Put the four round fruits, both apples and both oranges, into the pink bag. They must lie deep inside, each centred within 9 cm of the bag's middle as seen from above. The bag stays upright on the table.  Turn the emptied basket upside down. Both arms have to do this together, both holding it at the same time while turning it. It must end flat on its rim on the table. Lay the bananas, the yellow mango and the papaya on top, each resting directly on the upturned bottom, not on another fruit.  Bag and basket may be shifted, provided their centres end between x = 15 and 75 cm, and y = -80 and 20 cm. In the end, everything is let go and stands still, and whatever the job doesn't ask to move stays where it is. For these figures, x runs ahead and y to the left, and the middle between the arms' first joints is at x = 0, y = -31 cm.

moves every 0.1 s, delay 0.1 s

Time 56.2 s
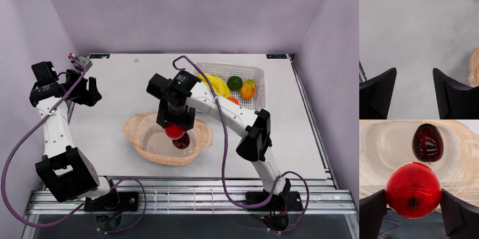C558 R488691360495597525599508488074 L415676391535557574591499458059

R472520474496489505490
R481525481497492505490
R488530487498494506490
R494532489498495506490
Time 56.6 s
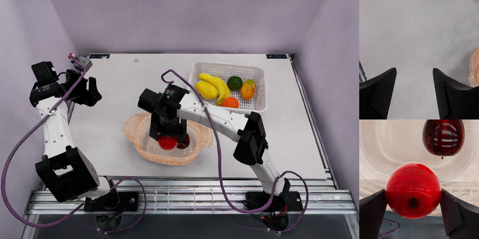C558 R483702353496598521600505496074 L415676391535557574591499458059

R493519492500495509490
R486496496502496514490
R485487498503496515490
R486486498503497514490
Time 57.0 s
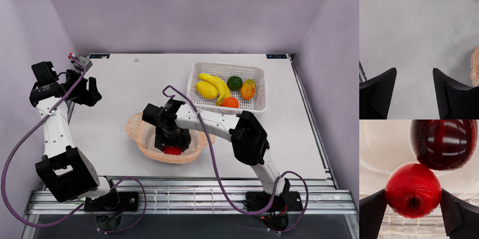C558 R486717351500598518600501497074 L415676391535557574591499458059

R489489497502497512490
R491489496501497510490
R491488497501497509490
R492489496501497508490
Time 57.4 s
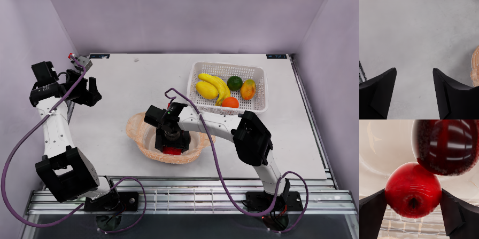C558 R485719351496598520600505497074 L415676391535557574591499458059

R493492496501497508490
R494494496500498507490
R495496496500498506490
R495496495499498505490
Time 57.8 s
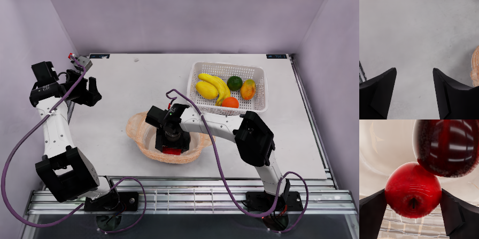C558 R485720351493598521600507498074 L415676391535557574591499458059

R496496495499498505490
R496495495499498505490
R496495495499498504490
R496495495499498504490
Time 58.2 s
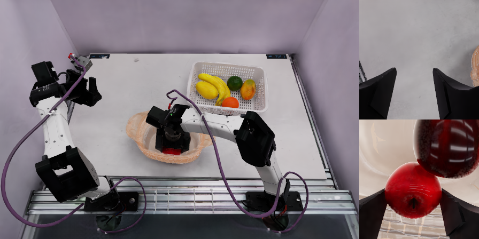C558 R485720351492597522600509498074 L415676391535557574591499458059

R496495495498498504490
R496495495498498504490
R496495496498498503490
R497495496499499502490
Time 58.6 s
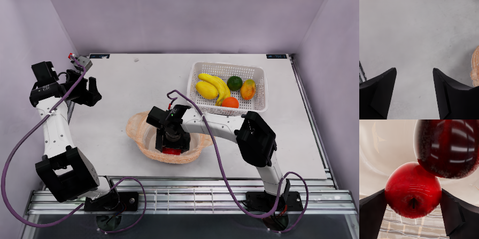C558 R485720351491597522600510499074 L415676391535557574591499458059

R498495497
R499496497
R499496498
R500496498
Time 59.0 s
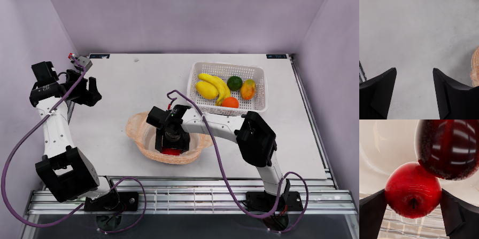C558 R484720351490597521599511499074 L415676391535557574591499458059

R500496499
R500496499
R500497500
R501498501
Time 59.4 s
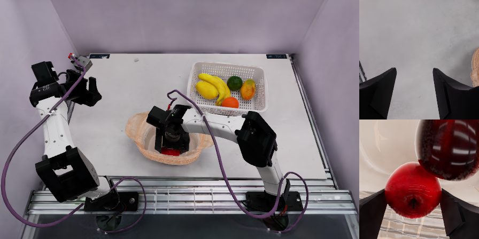C558 R484720350489597519599512500074 L415676391535557574591499458059

R501498501
R501498501
R500498501
R500499502
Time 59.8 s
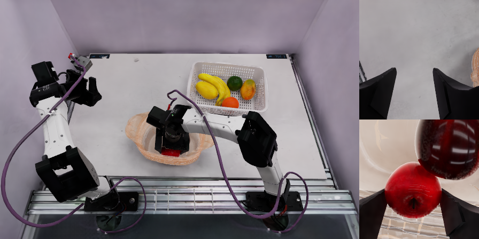C558 R484719350489597519599512500074 L415676391535557574591499458059

R500499502
R500500503
R500500503
R500500503
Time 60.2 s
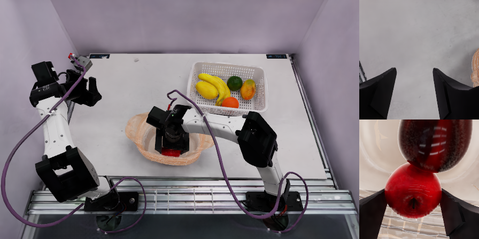C558 R484719349489597519599511500074 L415676391535557574591499458059

R499499502
R499499502
hold
hold
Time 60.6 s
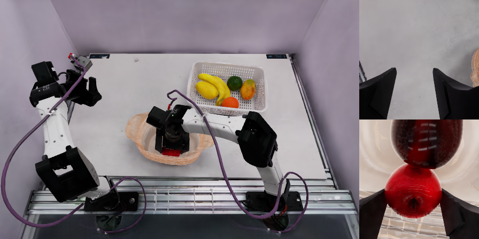C558 R484719350489597520599511500074 L415676391535557574591499458059

hold
R499499501500500501514
R499499501500500501510
R499499501500500501509
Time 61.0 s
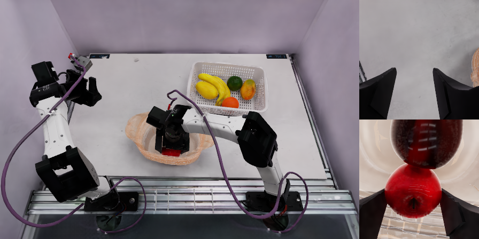C558 R484719350489597520599511500078 L415676391535557574591499458059

hold
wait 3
R500491501
R501483501
R503469500
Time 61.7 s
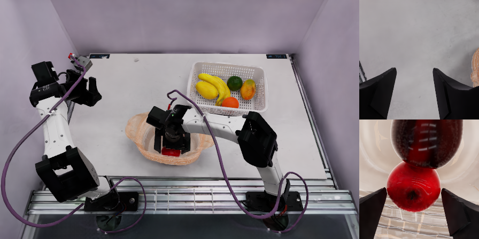C558 R484718350489597520599511500082 L415676391535557574591499458059

R506459499
R513447501
R520441504498499496500
R532444517498499494500
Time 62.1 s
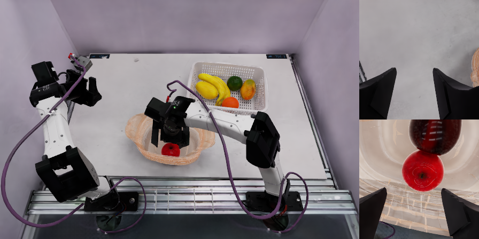C558 R482704351484596523599516500082 L415676391535557574591499458059

R542451527498497492500
R548471530498496490500
R547486528497494489500
R541496524496492489500
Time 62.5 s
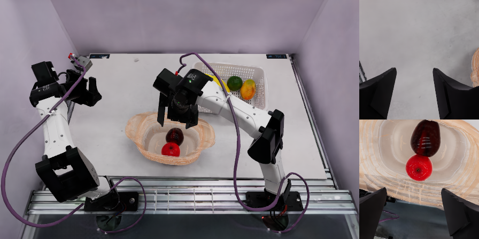C558 R491685362483595528598518499082 L415676391535557574591499458059

R527502513496492491500
R525505516496491493500
R526512520495490493500
R530511527496489494500
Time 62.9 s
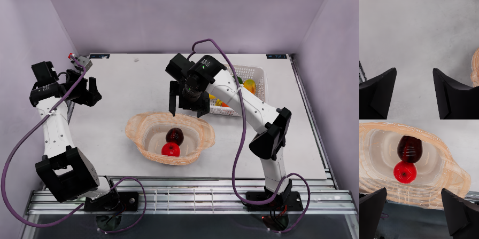C558 R500679369486595528599514504082 L415676391535557574591499458059

R523511523496491495500
R522514523496490495500
R522517522495489495500
R527520527494488495500
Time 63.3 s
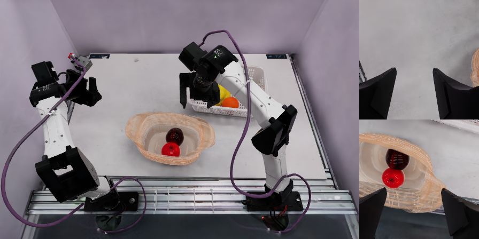C558 R509678377486595529599512509082 L415676391535557574591499458059

R522520523494491496500
R523522523493491496500
R523524521493489496500
R527525525492488497500
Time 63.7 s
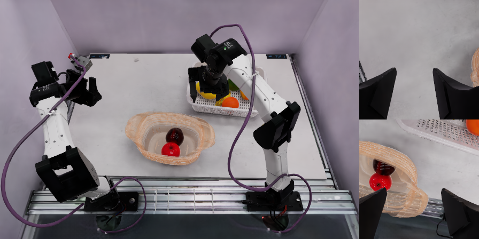C558 R518679384486595528598510514082 L415676391535557574591499458059

R522524520493491497500
R524525520493491498500
R524526519493490498500
R528528522492489499500
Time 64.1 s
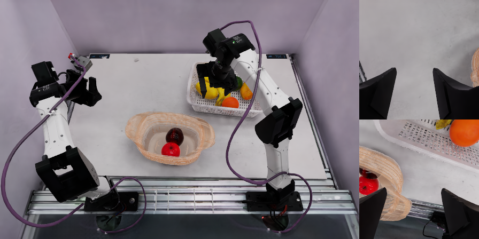C558 R527681391487596525598508519082 L415676391535557574591499458059

R522528519492491498500
R524529520493492499500
R524528518493491500500
R529528520494491501500
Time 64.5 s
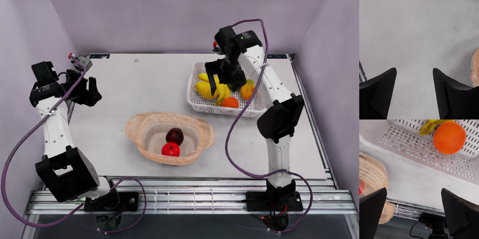C558 R536684397487597522597507524082 L415676391535557574591499458059

R523527517494493501500
R523532519494494501500
R521536519494494501500
R521538519493494502500
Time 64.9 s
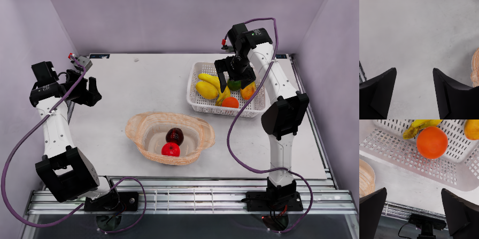C558 R545686402486597522596508527082 L415676391535557574591499458059

R520537517493495502500
R515540513493496502500
R506539509494496502500
R500538505495496502500
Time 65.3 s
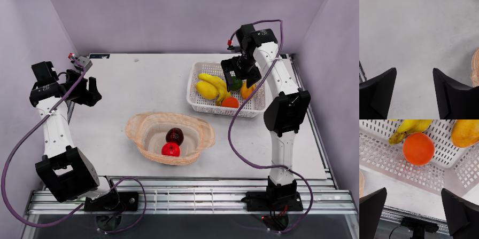C558 R552692407486597520596508528082 L415676391535557574591499458059

R499534505496496502500
R500529506497497503500
R500524506498498503500
R501522505498498503500
